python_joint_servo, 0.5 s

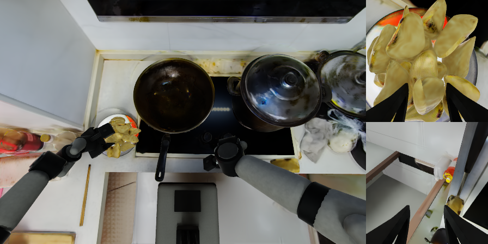R joints -95 18 -111 -86 24 44 -83, 330 -169 170, -47 -42 -77, 86 -2 -51, 39. L joints -54 66 -72 -82 34 11 -37, 448 348 92, 28 -32 -90, -85 -53 -7, 43. Camera 351 39 763, 25 0 -97, 1 -100 0
right.servo_j([-1.656, 0.311, -1.935, -1.502, 0.414, 0.765, -1.448])
right.gripper.move(0.039)
left.servo_j([-0.934, 1.159, -1.256, -1.425, 0.592, 0.185, -0.654])
left.gripper.move(0.043)

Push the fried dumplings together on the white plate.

right.gripper.move(0.040)
left.servo_j([-0.929, 1.159, -1.255, -1.425, 0.588, 0.185, -0.651])
left.gripper.move(0.038)
